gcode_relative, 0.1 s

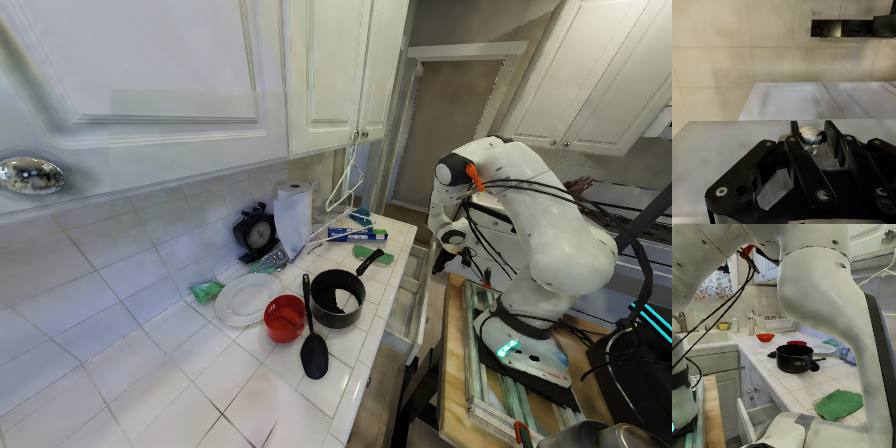R 176 -402 -136, 15 -1 -99, -1 100 -1, 32. Camera 321 561 584, 39 -76 -51, -87 -49 7

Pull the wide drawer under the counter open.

G91 G1 X-5.3 Y-0.2 Z0.1 A0.0 B0.5 C-0.2 S0.0
